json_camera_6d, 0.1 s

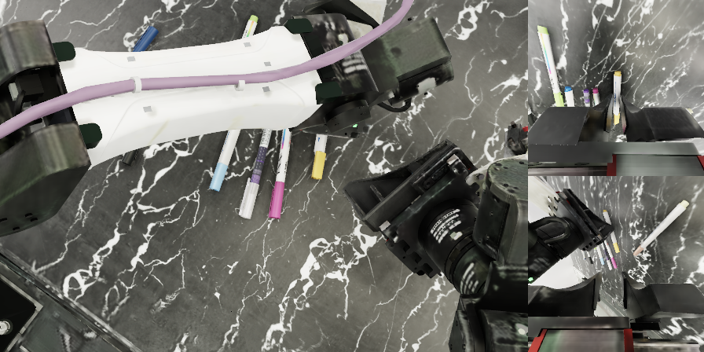R 107 21 666, -27 -50 82, 62 56 55, 39. L 70 -73 771, 6 -20 98, 99 13 -3, 12. Camera 760, -2 -19 -98
{"right": {"position": [0.107, 0.021, 0.666], "rotation": [0.733, -0.662, -0.156, 0.623, 0.561, 0.546], "gripper": 0.039}, "left": {"position": [0.070, -0.073, 0.771], "rotation": [0.119, -0.971, -0.210, 0.991, 0.128, -0.032], "gripper": 0.012}}

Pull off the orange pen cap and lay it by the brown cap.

{"right": {"position": [0.107, 0.021, 0.666], "rotation": [0.733, -0.662, -0.155, 0.622, 0.562, 0.545], "gripper": 0.039}, "left": {"position": [0.066, -0.079, 0.728], "rotation": [0.129, -0.972, -0.197, 0.989, 0.141, -0.052], "gripper": 0.000}}
